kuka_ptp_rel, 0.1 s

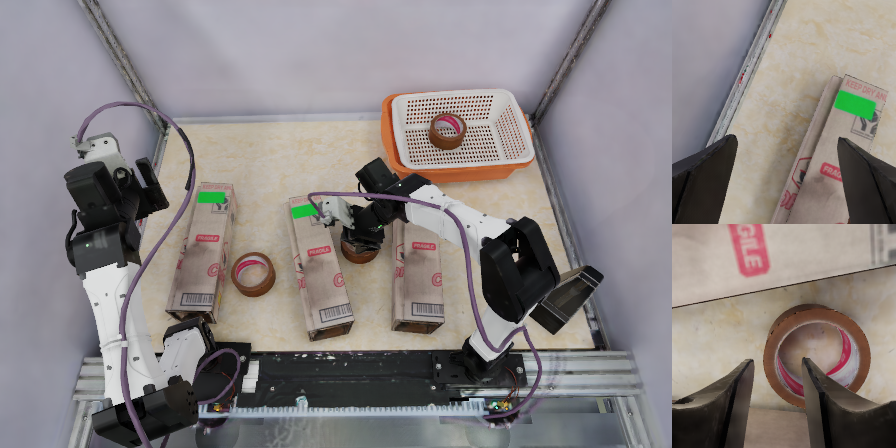R joints 39 97 73 -43 -28 -53, 258 -30 99, -5 58 -81, 99 11 1, 34. L joints 22 49 65 -43 0 0, 252 409 296, 82 34 -46, 38 -92 0, 73. Camera -176 -26 961, 49 5 -87, 5 -100 -3

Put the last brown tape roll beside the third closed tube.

R: PTP_REL {A1 -1.72, A2 0.57, A3 4.43, A4 -2.96, A5 1.89, A6 2.43}
R: GRIP(34.6)
L: GRIP(73.6)
